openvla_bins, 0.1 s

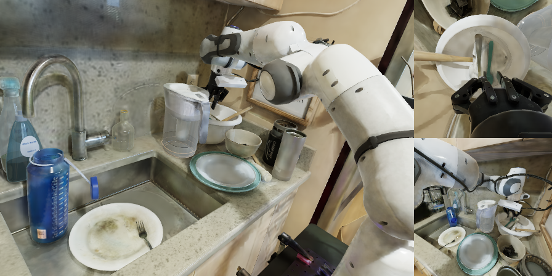R 12 -141 1158, -26 80 54, -86 6 -50, 35. Camera 661, 17 -90 -41

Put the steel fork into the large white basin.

138 131 116 127 128 127 98
